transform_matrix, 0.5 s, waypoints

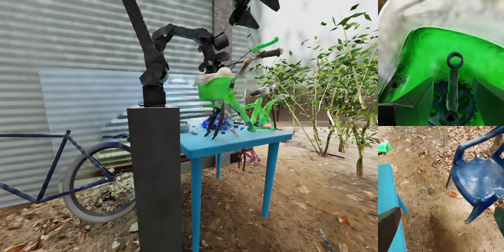R 340 -284 458, 74 -16 -65, -22 -98 -1, 86. L 330 -37 306, 23 -30 -93, -88 -47 -7, 37. Camera -13 -641 205, 29 94 -19, 96 -29 0
right matrix: 0.637 -0.218 0.739 0.340 -0.146 -0.976 -0.161 -0.284 0.757 -0.006 -0.654 0.458; gripper: 0.086
left matrix: 0.418 -0.878 0.232 0.330 -0.828 -0.474 -0.301 -0.037 0.374 -0.066 -0.925 0.306; gripper: 0.037

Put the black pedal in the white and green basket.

right matrix: 0.637 -0.218 0.739 0.340 -0.147 -0.976 -0.162 -0.284 0.757 -0.005 -0.653 0.458
left matrix: 0.522 -0.834 0.180 0.319 -0.799 -0.551 -0.241 -0.022 0.300 -0.017 -0.954 0.367; gripper: 0.036
